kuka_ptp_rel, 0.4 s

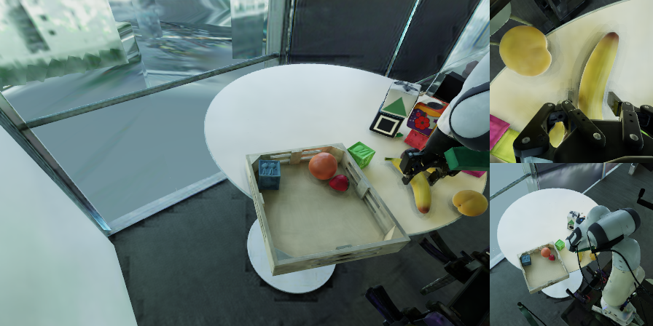R joints -4 13 -14 -150 9 161 11, 408 -146 21, -1 0 -100, 59 81 0, 60. Camera 315 453 503, 59 -37 -72, -53 -85 0

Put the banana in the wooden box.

PTP_REL {A1 -0.15, A2 0.17, A3 0.07, A4 0.11, A5 0.04, A6 -0.15, A7 -0.05}
GRIP(7.5)
